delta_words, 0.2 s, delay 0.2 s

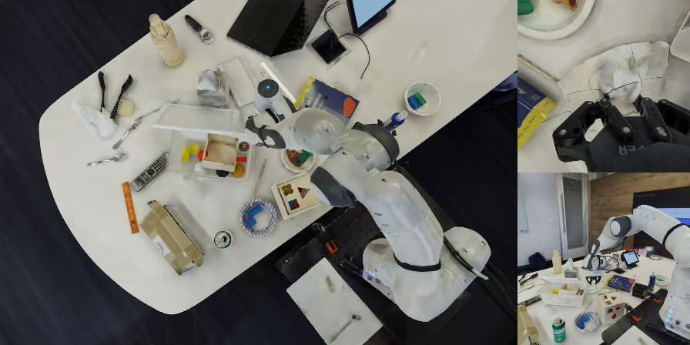R 30 1261 443, 0 100 0, -97 0 -23, 41. Camera 1296, 0 98 18, 100 0 0

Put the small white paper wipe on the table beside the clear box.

R right 43 up 44 near 23 ccw 5 close 39
